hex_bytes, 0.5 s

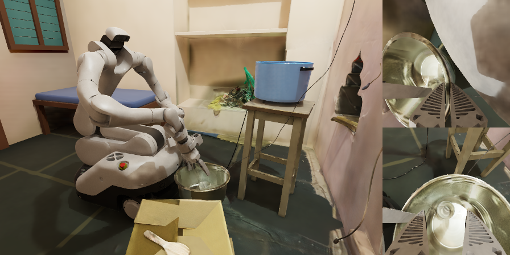R 54 614 985, 39 88 26, 67 -8 -74, 102. L -14 643 1057, 24 89 -39, -44 46 77, 11. Camera 899, 0 34 94, 100 0 0

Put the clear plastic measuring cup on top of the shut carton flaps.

6B7804B438B87F06ED22C800800800800800800FFF
